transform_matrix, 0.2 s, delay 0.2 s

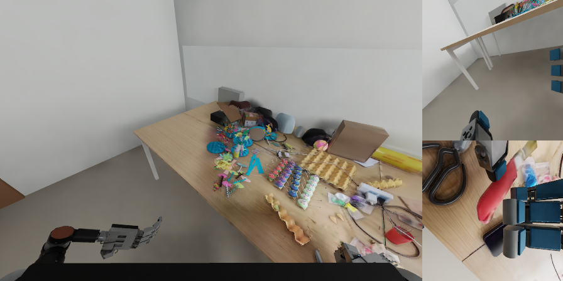R 234 -531 45, -12 -2 -99, 34 94 -6, 0, tips -100 -67 135, -94 -103 130, -48 -83 82, -24 -98 77. L 457 433 -93, 88 28 -37, 28 -96 -5, 144, tips -104 36 147, -157 205 127, -127 221 126, -95 235 127. Base. Camera 123 1 729, 81 0 -58, 0 -100 0
right matrix: -0.934 0.337 -0.115 0.234 0.341 0.940 -0.018 -0.531 0.102 -0.056 -0.993 0.045; gripper: 0.000; thumb: -0.100 -0.067 0.135; index: -0.094 -0.103 0.130; middle: -0.048 -0.083 0.082; ring: -0.024 -0.098 0.077
left matrix: 0.374 0.278 0.885 0.457 0.059 -0.959 0.277 0.433 0.926 -0.052 -0.375 -0.093; gripper: 0.144; thumb: -0.104 0.036 0.147; index: -0.157 0.205 0.127; middle: -0.127 0.221 0.126; ring: -0.095 0.235 0.127
base: 0.000 0.000 0.000

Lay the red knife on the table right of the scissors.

right matrix: -0.891 0.425 -0.158 0.169 0.434 0.901 -0.026 -0.507 0.131 -0.091 -0.987 0.057; index: -0.093 -0.102 0.130; middle: -0.048 -0.083 0.081
left matrix: 0.374 0.279 0.885 0.457 0.059 -0.959 0.277 0.433 0.926 -0.051 -0.375 -0.093
